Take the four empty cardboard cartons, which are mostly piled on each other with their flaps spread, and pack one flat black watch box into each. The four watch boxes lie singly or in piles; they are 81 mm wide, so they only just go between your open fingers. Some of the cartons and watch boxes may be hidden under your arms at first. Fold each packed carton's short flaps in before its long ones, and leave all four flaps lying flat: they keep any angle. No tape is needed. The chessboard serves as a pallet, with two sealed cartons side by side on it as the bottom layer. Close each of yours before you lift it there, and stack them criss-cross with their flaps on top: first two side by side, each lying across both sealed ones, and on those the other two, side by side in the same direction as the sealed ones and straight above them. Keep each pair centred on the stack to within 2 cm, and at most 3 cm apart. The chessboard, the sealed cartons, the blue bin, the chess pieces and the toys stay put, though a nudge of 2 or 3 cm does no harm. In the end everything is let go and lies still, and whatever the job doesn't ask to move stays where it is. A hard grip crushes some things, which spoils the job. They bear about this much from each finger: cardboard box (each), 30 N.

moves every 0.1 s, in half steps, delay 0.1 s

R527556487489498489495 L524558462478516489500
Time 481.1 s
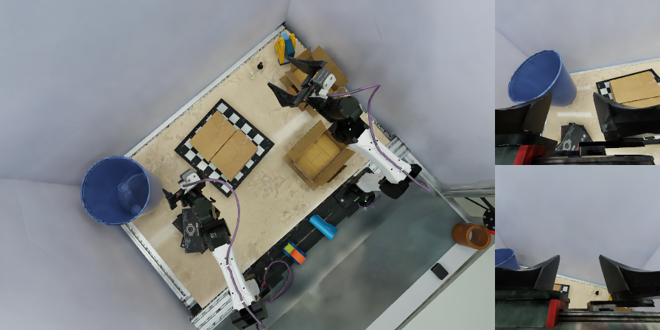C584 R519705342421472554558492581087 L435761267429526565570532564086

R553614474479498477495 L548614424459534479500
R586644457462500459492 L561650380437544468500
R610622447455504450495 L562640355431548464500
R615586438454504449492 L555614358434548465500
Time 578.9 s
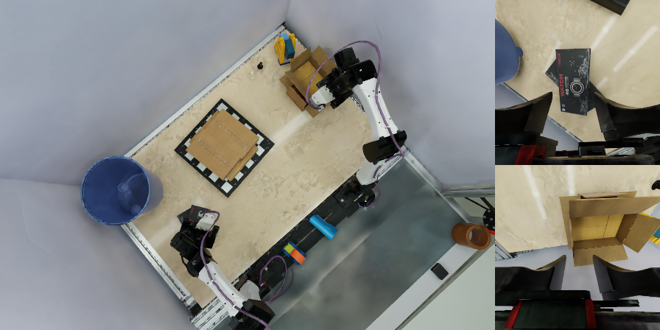C584 R582791358482598502438487577059 L446818221490585551593526475086

R525492482 L507498499
R516488481 L505502498
R514488480 L503504499
R514486480
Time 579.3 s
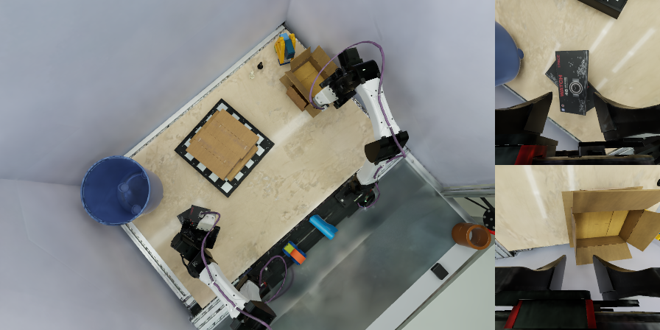C584 R584792358482598502437487577059 L447818221491585552593525475086

R514486480
R514486482
R512492486
R511500489
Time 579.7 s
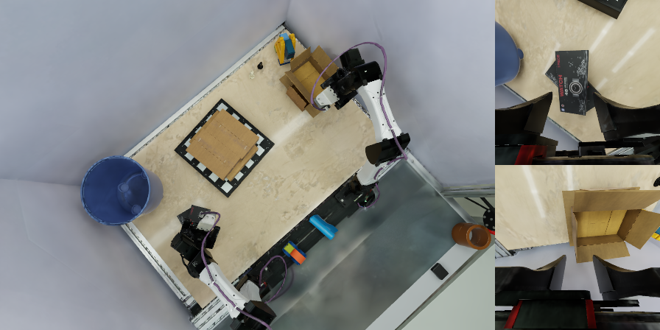C584 R585790357482598504436486576059 L447818221491585552593525475086

R507506492494502498500
R504506495
R501506498
R500504500
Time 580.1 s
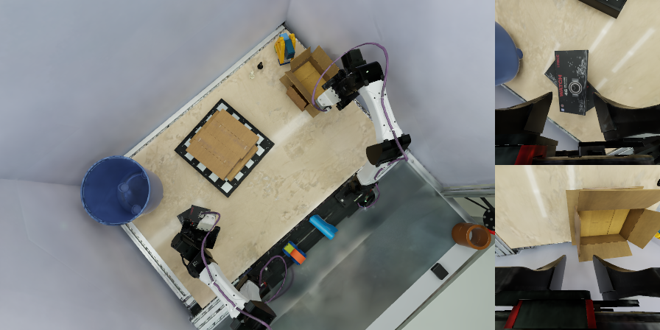C584 R586789356483599502436487576059 L447818221491585552594525475086

R499504502
R499504502
R499504502
R499504502
R499504502
R499504504
R499504502
R499504502
R499504502
R499504502
R497504501
R497504501
R496530509496502499500 L490514504502500505500
R494556519 L483526510505500509500
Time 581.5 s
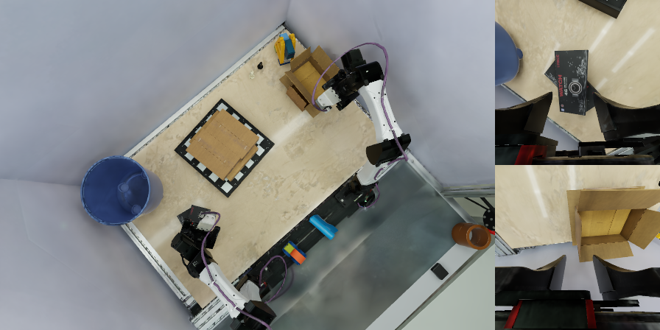C584 R586790356483599501437488576059 L447818221491585552593525475086

R496578520490502498500 L482538508504500506500
R495582524490504498500 L482538508502500505500
R495574524493504497495 L484526507
R496570520494504498495 L488516504
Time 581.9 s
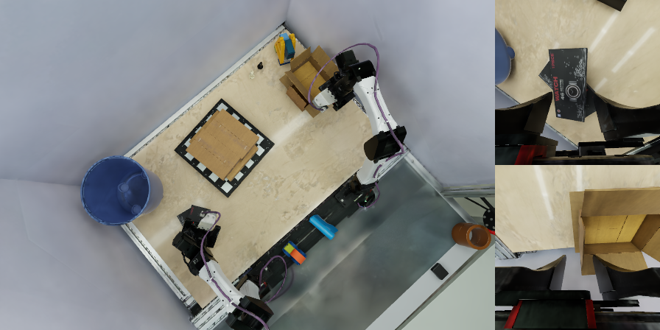C584 R586802357486599493437496578059 L447825221492585552594525475086

R495568517494502498491 L486504503503500503500
R496570520493502497494 L483498506
R496554516496502499492 L475494507
R498536510500500500495 L468490511503502503500
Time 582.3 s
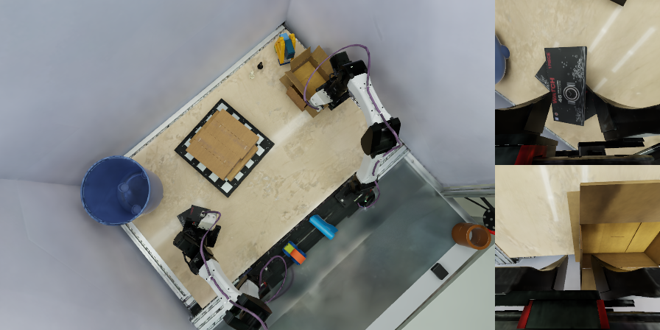C584 R586813358488598488438502579050 L447827221492585551594524475086

R501512503502500501493 L460484514504502506500
R501496503502500501495 L455480516506502507500
R499490502502500501493 L464482514506502502500
R499490502502500501495 L472486510503504497500
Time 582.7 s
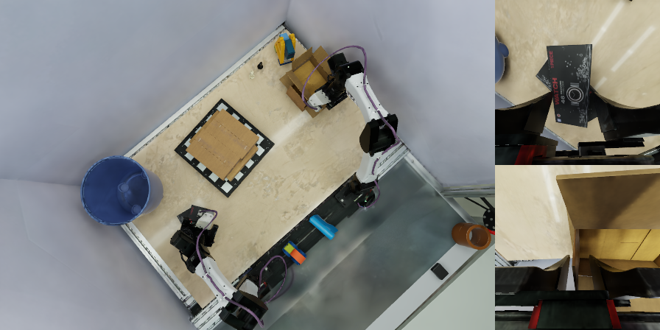C584 R586817358488598486439504579043 L444828221492586550594523475086

R499490502502500501493 L484490509501504487500
R499490502 L493492508500504478500
R499490502502500501494 L491492507499504476500
R499490502 L491492507500504474500
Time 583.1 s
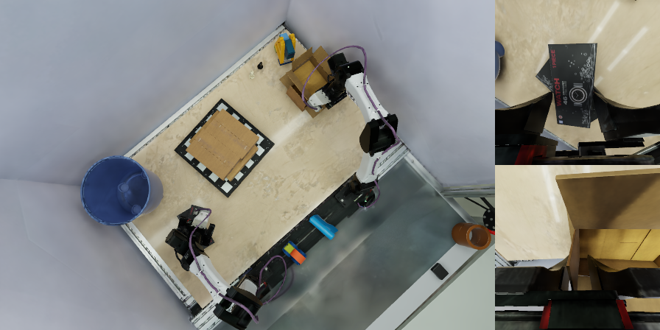C584 R586817358488598486439504579035 L442829222498588548595516475086

R499490502502500501495 L491492507501504477500
R499490502 L491492507501502477500
R499490502 L486490507500502478500
R499490502 L479490509500502478500
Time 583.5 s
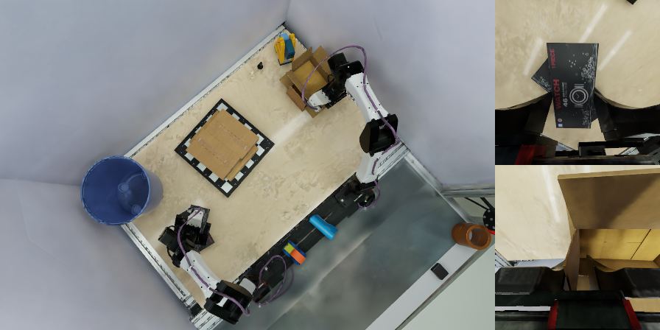C584 R586817358488598486439504579031 L441831222509589546597503475086

R499492502 L477488510504502491500
R500494500 L477488508504500500500
R500496500 L484486507507502503500
L484486507507502505500
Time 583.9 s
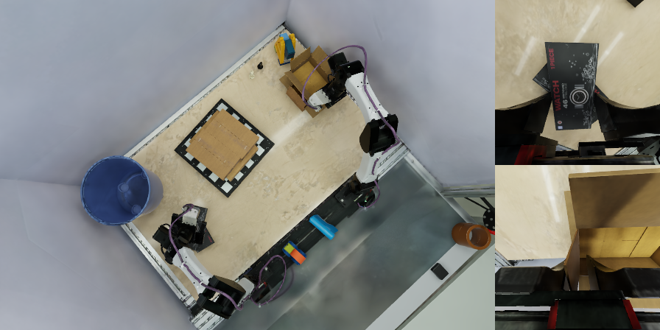C584 R586816358488598486439504579031 L439831223514589544597497475086

R500496500502500501492 L484486507507502505500
R500496500502500501492 L484484507507502505500
R500496500502500501484 L484484507507502505500
R500496500502500501485 L484484507507502505500
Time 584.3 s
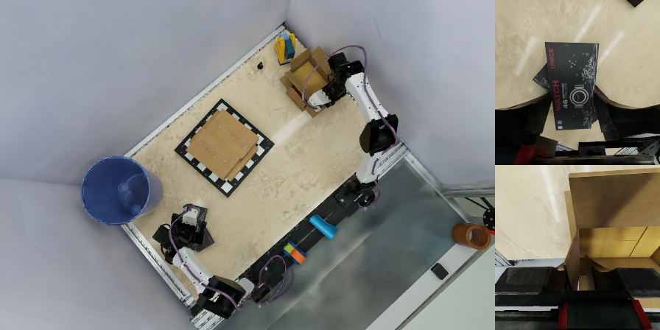C584 R586816358488598486439504579022 L439831223514589544597497475086

R500496500502500501487 L486486507507502505500
R500498500502500501491 L487486506505500504500
R500498500502500501494 L491488507
L493490506
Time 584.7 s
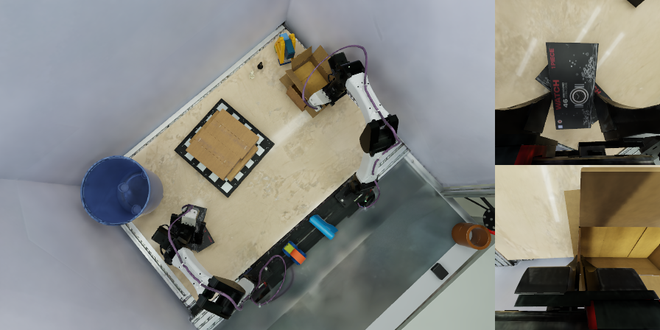C584 R586815359488598487439503579003 L438831223513588545597499475086

L499492504
R500504500 L499494502
L502496501
L501496503
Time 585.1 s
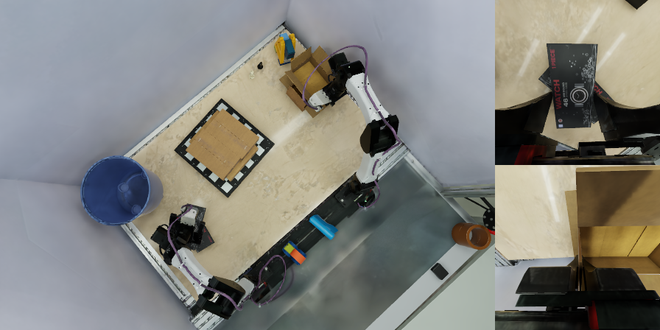C584 R586815358488598487439503579002 L437830223512588546597499475086

L502496501
hold
hold
R501500498498498499499
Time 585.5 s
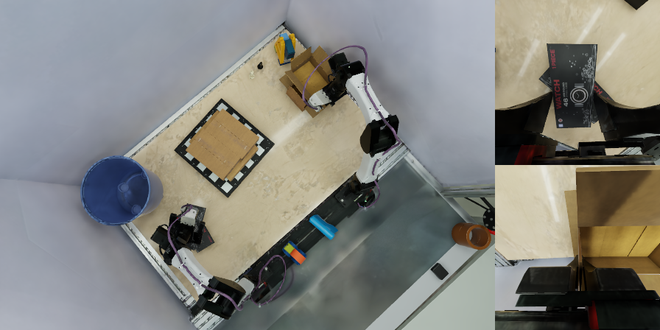C584 R586816358488598487439503579002 L437830223512588546597500475086

R500496494
R502486490496498499499 L503502499501500498492
R503476488494500498499 L503502499501500498492
R503456486496500499499 L505500498499500497484
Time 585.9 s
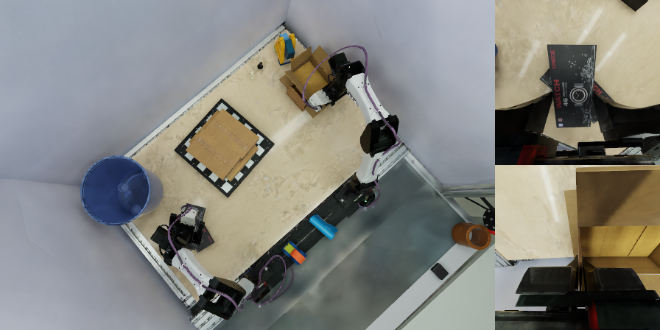C584 R586815358488598487439503579002 L437829224512588547597500475082

R503434486500500500499 L509498495498500495488
R502422490504498501499 L514484491494500493492
R502416490506498502499 L522470487493498491492
R500418500510500502499 L519448490497500497492
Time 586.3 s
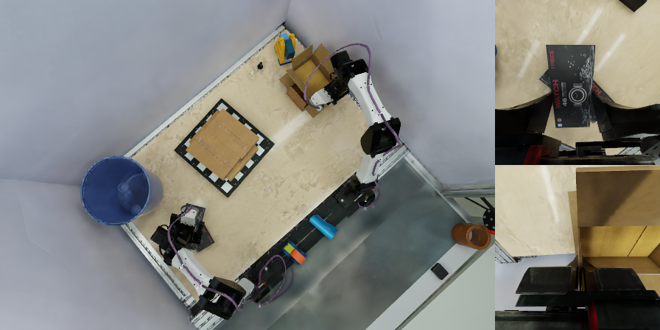C584 R586808358488599488439502579002 L438829223513588546597499475080

R497428507512500503499 L517432496501500503490
R498452506507500503499 L514446497
R499470504 L513468499
R501484498 L514494497496500494490
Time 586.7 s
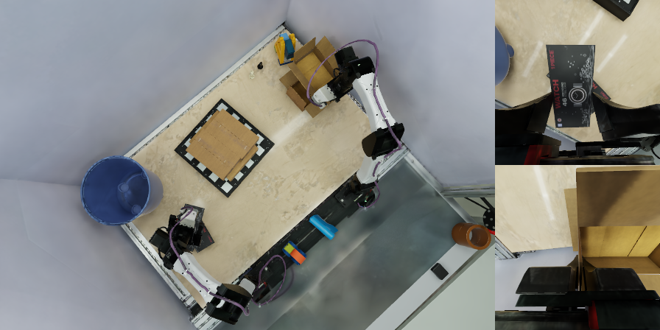C584 R586799359486599494439496579002 L438820223509587548597504475080

R501488498 L517508496493500491490
R498490499 L516508498495500491490
R498490499 L513506499495500491490
R497490501 L510506497496500494490
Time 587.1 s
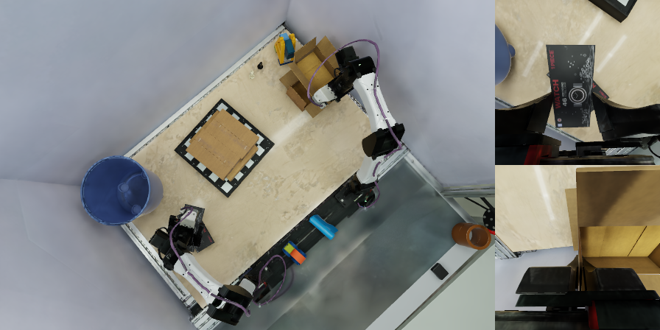C584 R586799359486599494439496579002 L438819223510587548597502475080

R498496499 L507506499
L505510498
R498504499 L503510499
R498506499 L502508501
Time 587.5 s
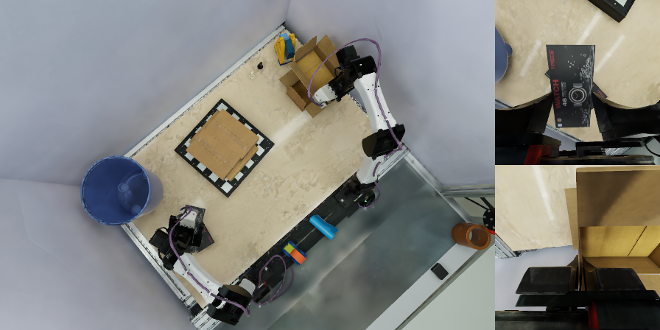C584 R586797359485599495439495579002 L439819222511587547597500476080

R498504499 L502504501
R497504501
R497504501
R497504501
R497504501
R497504501
R497504501
R497504501
R497504501
R499504502
R499504502
R499504502
hold
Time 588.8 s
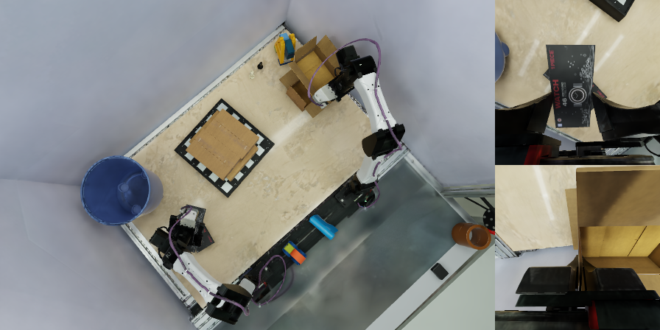C584 R586797359485599494439496579002 L439820223512588547597499475080

hold
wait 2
R481500456506506502499
R465500411509512504499
R454498350504512501499
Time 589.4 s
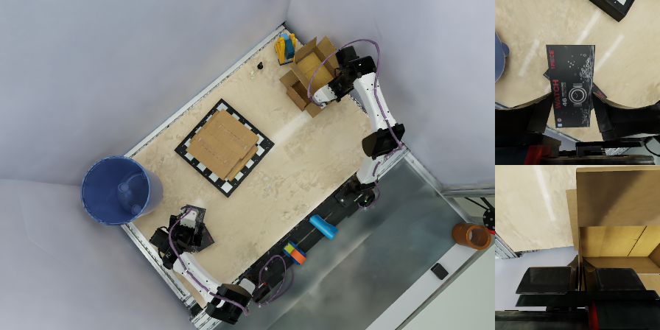C584 R586800356486599492440497580002 L439820223512588547597499475080

R443474324508510501499
R445470321508510501499
R455486321504514500499
R458504324501518498499
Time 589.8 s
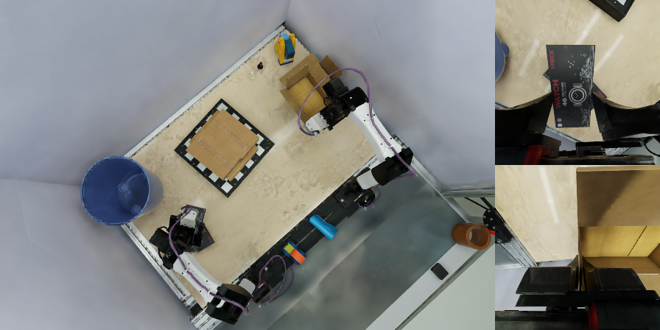C584 R577797328486599492439498579002 L439820223512588547597499475080

R457514328503520499499
R453524333504520501499
R449530337505520504499
R445544340504522506499
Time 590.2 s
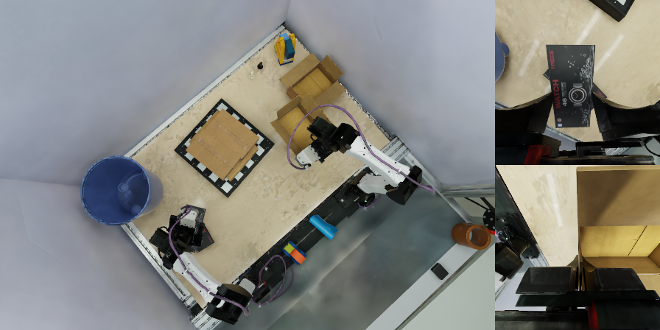C584 R569799298487599490437500578002 L439820223512588547597499475080

R441556341502522505499
R440562338501520507499
R435564338501520509499
R433568338500516511499
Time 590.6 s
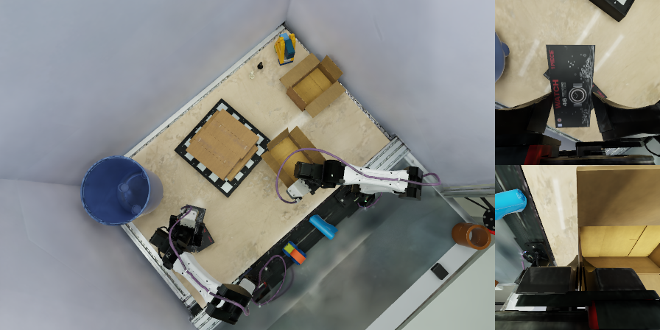C584 R561806269487598488435501576002 L439820223512588547597499475080

R432574337498514510499
R444586361499510508499
R455592387499506508499
R472582441501504507499
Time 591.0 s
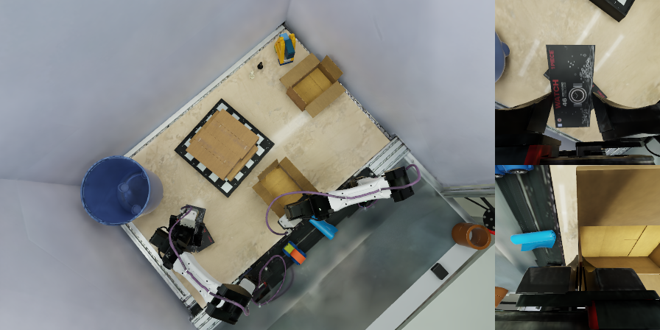C584 R554817243490598484432504573002 L439820223512588547597500475080

R486570481504502506499 L500500500500498500490
R491550505506504507499 L505498504499490502490
R496540509506502507499 L510494508499484502490
R498530510506502507499 L544480524501474503490
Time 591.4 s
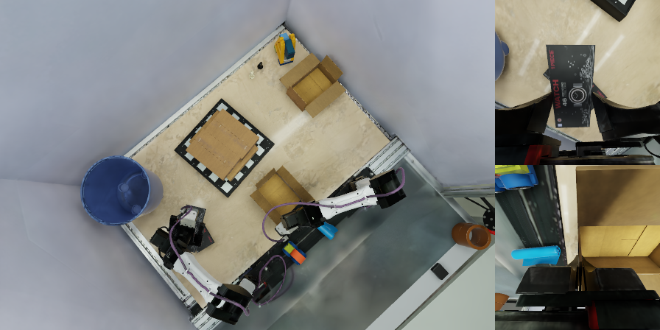C584 R553827237491598484432506573002 L440820223511588546597500477080

R500524511507502505499 L571468539504466501490
R502516512507502503499 L592458550510452502490
R504512512507502503499 L597452554514440503490
R515508517510502497533 L592456550516432504490
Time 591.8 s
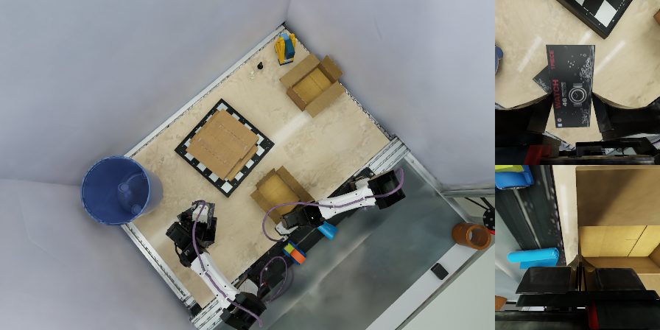C584 R553829238490598484432505573002 L453815228504587548599502487080

R524504520512502492533 L589460546516428504490
R537464526514502486540 L583458546518428503490
R546422529514500482516 L578456548520428504490
R550384531506504490511 L575460545517430505490
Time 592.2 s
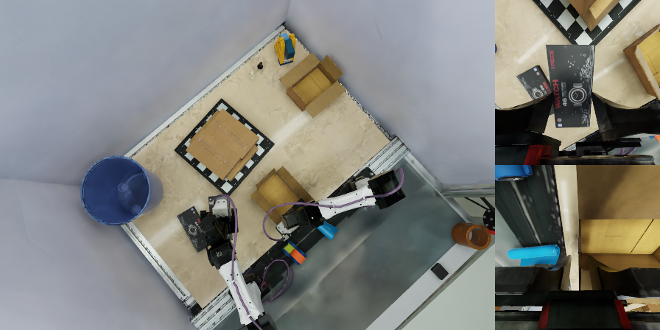C584 R556827239495599486432507573041 L473809234491584553599505510080

R554364532499506497500 L572466540515430506490
R562386549481532510500 L572466540514430508490
R561416563467558519500 L570458541515428510490
R551454587457578522492 L572452550519430512490
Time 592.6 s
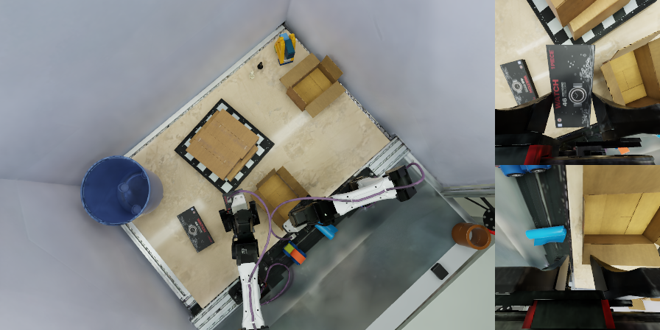C584 R560809242491598482436508577047 L491805239478582553595505531080

R546478596452582522492 L576454552523430513490
R535492591454580518484 L581462550521432513490
R529498585457574515484 L584468549520436514490
R524500574464564514484 L581474552518446514490
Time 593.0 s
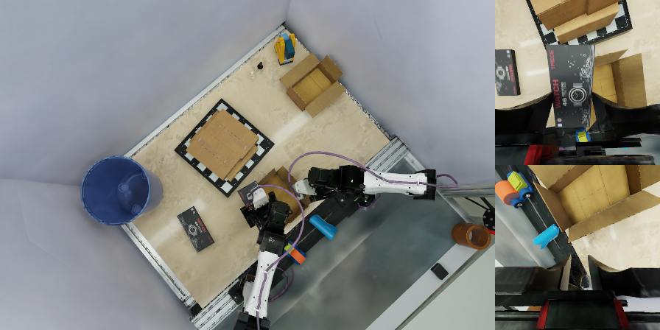C584 R566802260466590472476521595034 L510800246465578552586504550080

R522502569470554512484 L577480550516454513490
R521506556483532506485 L565486543512466513490
R518508546493514501487 L556488542510476513490
R512512524500502500490 L538492535508486512490
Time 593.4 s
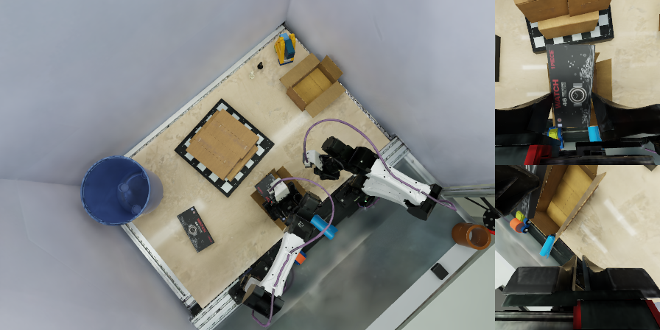C584 R568801274452584475507533594011 L528798254458576550578502563080

R504510510502498501493 L524494531507492509490
R500504504 L504494523506494511490
R501504503 L492492520506494513490
R501504503 L487494516506494513490
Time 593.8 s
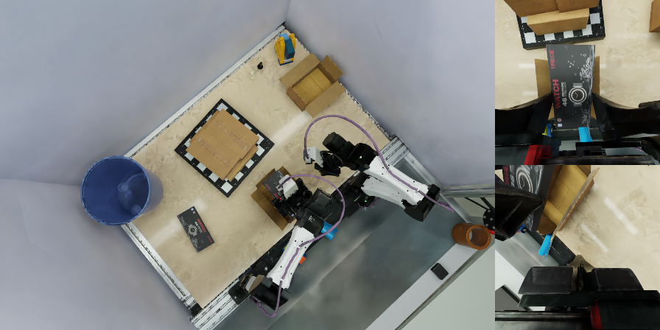C584 R569802276453584474508533594000 L535798256458576550577500564080

R501504503 L485494516504494512490
R499504502 L485496516503496514490
R500504500 L486496514503496514490
R500506500 L486496514504496512490
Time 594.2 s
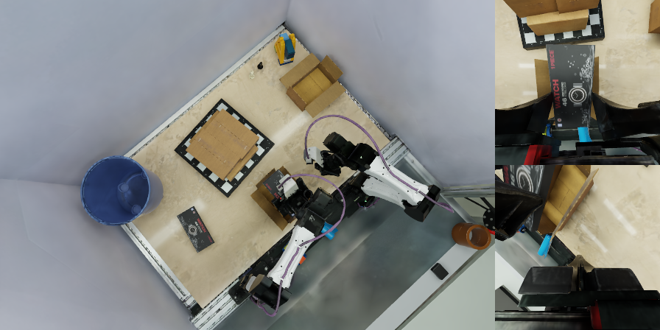C584 R569802276452584475507532594000 L535798257457575550576500565080

R499506502 L486496507504496510490
L490494504504498506490
L492494503
L497496501
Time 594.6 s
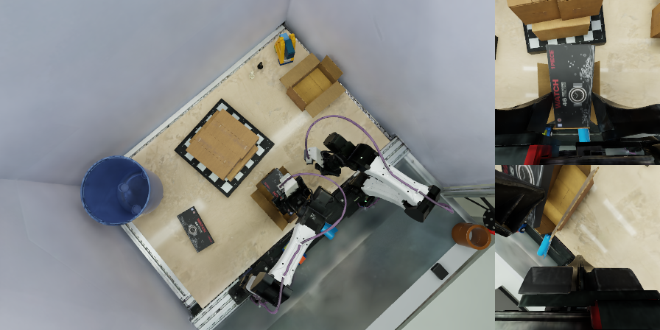C584 R569802276452584475507532594000 L533798258453572551575503566080

hold
hold
hold
L509522493504496495490
L517544485509492493490
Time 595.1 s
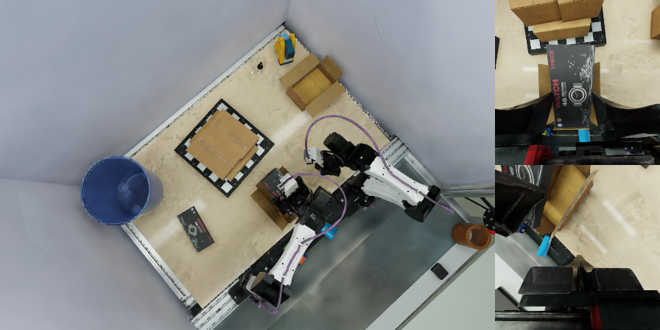C584 R569802276452584475507532595000 L533798258452572551575503566080

L518556477507494494490
L519556473503496497490
L523540481502500494490
L525536486501502492490
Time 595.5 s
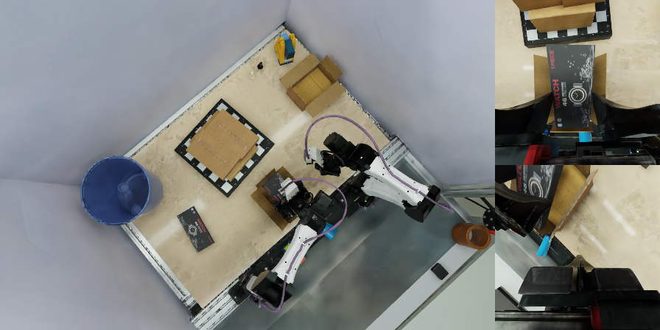C584 R569802276452584475507532595000 L535805255452572550574503567080

L518548488494504489490
L512560492488504487490
L511566494483504483490
L514572493481506482490
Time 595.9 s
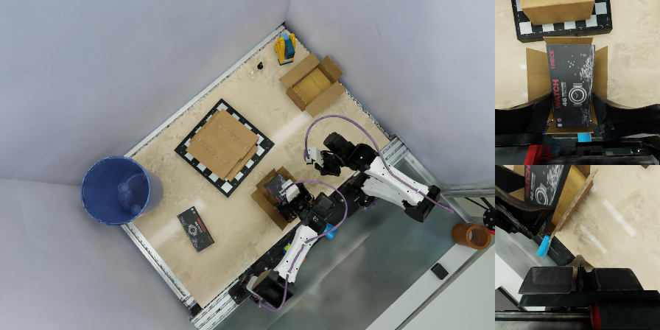C584 R569802276452584475507532594000 L537810254454573551575501566080

L507576492476504480490
L504580491470504477490
L502578494471504475490
L501576496473504476490
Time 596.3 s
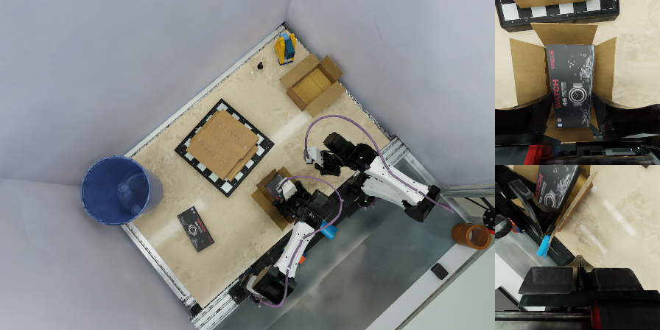C584 R569802276452584475507532594000 L537817254460580545575500566080

L501578496479502483490
L502578494486502488490
L500564489488502493490
L497548486489502496490
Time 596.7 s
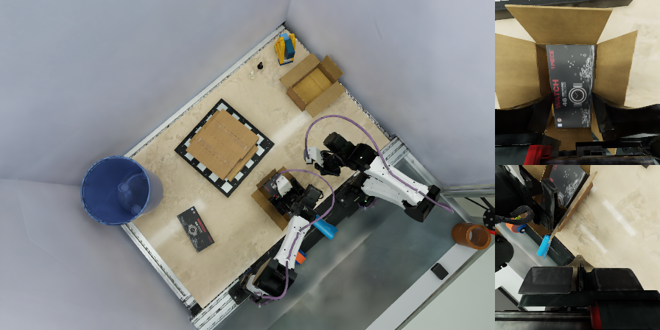C584 R569802276452584475507532594000 L536825255464584540574501567080

L496530488491502496490
L496524488491500496490
L497524486491500496514
L497524486491500496505
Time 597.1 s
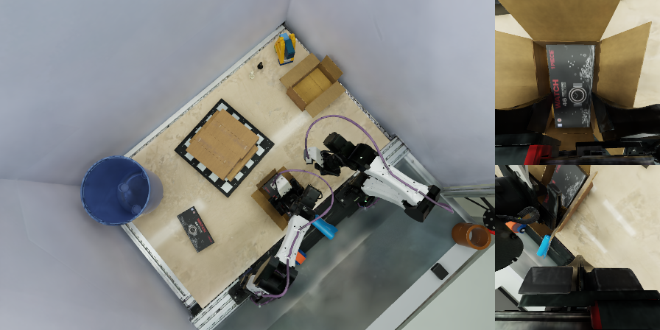C584 R569802276452584475507532594000 L536827255464584539575501567080

L497524486491500496505
L497524486491500496500
L496524488491500496500
L497522486491500496500
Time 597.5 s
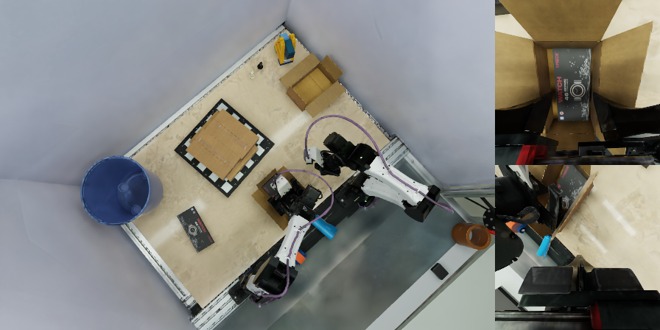C584 R569802276452584475507532594000 L536827255464585539575501567085

R496500505501510498500 L493516480488500497500
R491502512501520496500 L492508477487502501500
R486504477499540504500 L488468470485502505500
R479506444497554512500 L481432460481502510500
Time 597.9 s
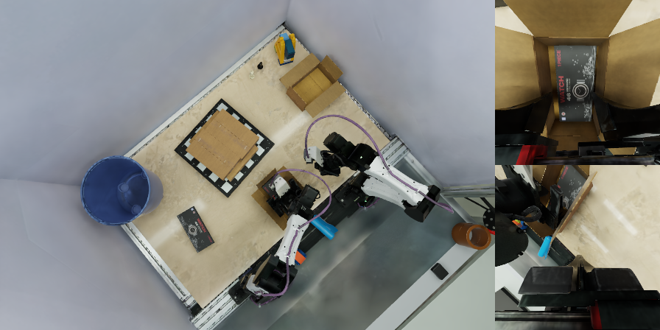C584 R569803276451584476511533594000 L535829253465586536574502567085

R483504420500554517500 L494384478486508503492
R480492425502552522500 L510344502496514494492
R476492447501552520500 L504334553522530477484
R474496457500550517500 L491340591545542462484
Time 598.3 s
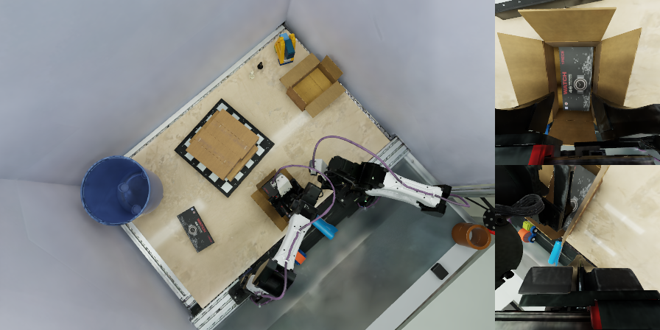C584 R570804262443580482521535591000 L536817253466588533576506564076

R469496464500550517500 L456384605555548460484
R466492467500548522500 L442418617559550459484
R457486468499550525500 L430456616557550465484
R451482465497550529500 L425472618558550469484
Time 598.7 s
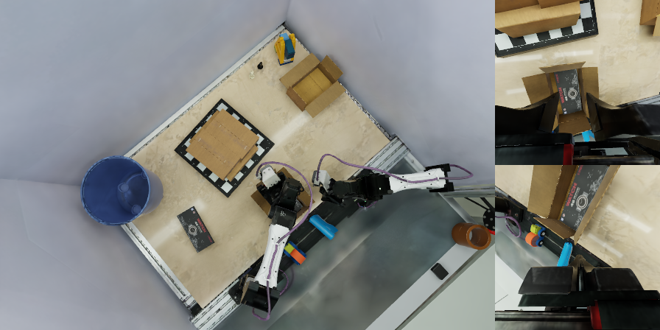C584 R570806251439578486528537588000 L525803266487583554583479552053

R442480451493550534500 L442494591549540474484
R434482435488548536500 L463508565543530478484
R426494432488544534500 L497512533530522484484
R418502435489540532500 L511514515520516488484
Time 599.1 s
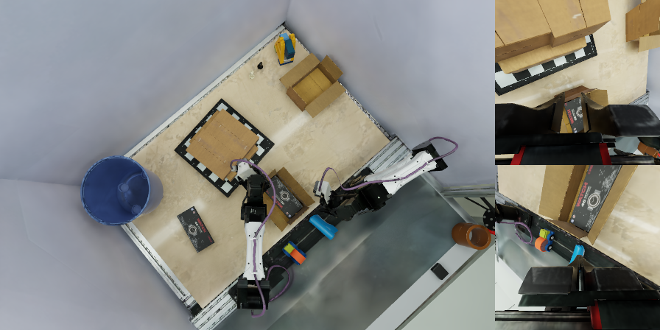C584 R567808240434574491534541585000 L510810275502576565583463541030

R435506459495530524500 L514496512513510494484
R457506474499518514500 L506490511509504499486
R471492491499512514500 L504484512509504499489
R478480496498510516500 L504482512509504499492
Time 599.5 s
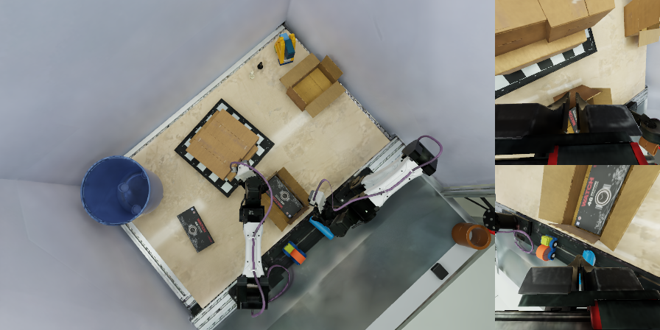C584 R562814233433574497541540582000 L511813274507575566584460537008

R480480501500508515500 L506482513509504499495
R482482501501508513500 L506482513509504499500
R481482503501508513500 L506482513509502499500
R481482503501508513500 L506482513509504499500
